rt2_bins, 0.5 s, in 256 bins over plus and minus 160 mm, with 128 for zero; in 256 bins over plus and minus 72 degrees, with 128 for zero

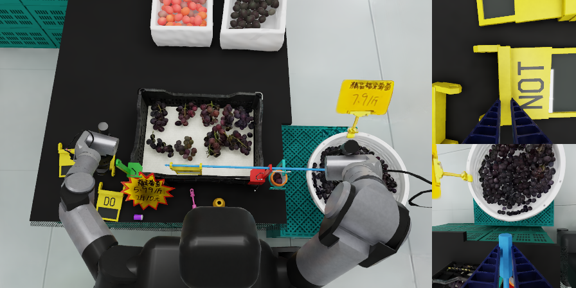R 322 -440 317, 20 -32 -93, -98 2 -21, 17. L 391 454 27, -8 26 -96, 100 2 -8, 15. Camera 79 -8 1394, 29 -1 -96, 1 -100 2

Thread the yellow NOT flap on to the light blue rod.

0 128 128 128 128 128 128 255 139 116 209 122 122 109 255
